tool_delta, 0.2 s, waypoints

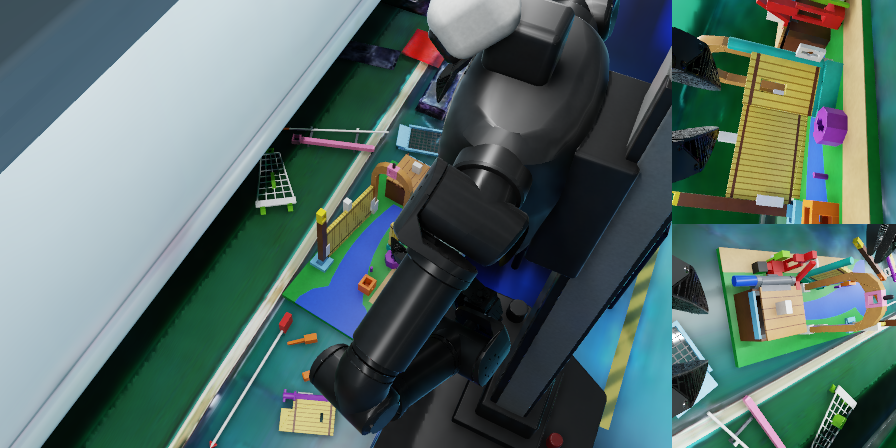R 258 1106 1087, -50 70 -51, -71 0 70, 40. L 134 1123 733, -51 31 80, -81 15 -57, 31. Camera 1265, 0 83 56, 100 0 0

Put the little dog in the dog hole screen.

R454479496501489500500 L474540479501505489499
